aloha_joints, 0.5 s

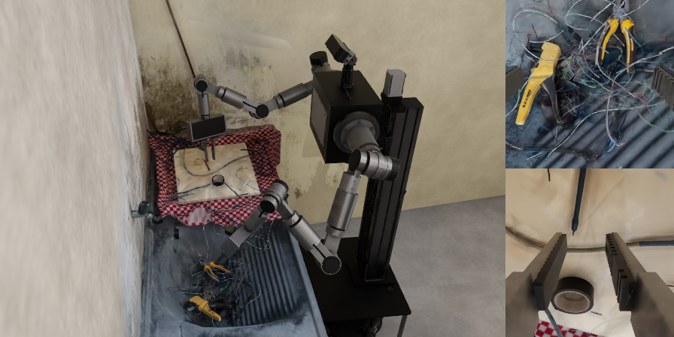R joints 164 -107 -68 -47 -16 121 66, 495 -162 85, -6 20 -98, -90 -44 -4, 26. L joints -110 -67 97 -124 -42 107 9, 458 381 63, 39 -32 -87, -64 -77 -1, 82. Camera 497 1559 1202, -9 -82 -56, -99 10 0
[-1.913, -1.176, 1.689, -2.171, -0.738, 1.876, 0.162, 0.89, 2.871, -1.868, -1.190, -0.828, -0.282, 2.113, 1.153, 0.28]

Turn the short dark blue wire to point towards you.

[-1.913, -1.176, 1.689, -2.171, -0.738, 1.876, 0.162, 0.88, 2.886, -1.812, -1.102, -0.746, -0.291, 2.060, 1.293, 0.28]
